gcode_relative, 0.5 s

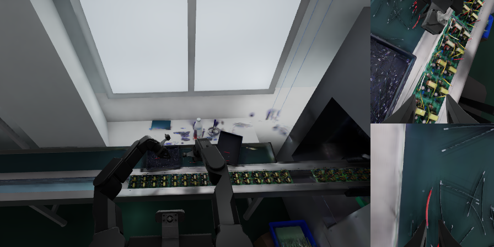R 614 -127 24, 9 17 -98, 98 14 12, 12. L 562 48 162, -8 -62 -78, -81 -42 42, 31. Camera -109 -54 1141, 70 -1 -72, -3 -100 -2

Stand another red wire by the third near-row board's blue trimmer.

T1 G91 G1 X0.2 Y0.3 Z-0.3 A-0.2 B0.0 C0.0 S11.4
T2 G91 G1 X0.0 Y0.0 Z0.0 A0.0 B0.0 C0.0 S32.3
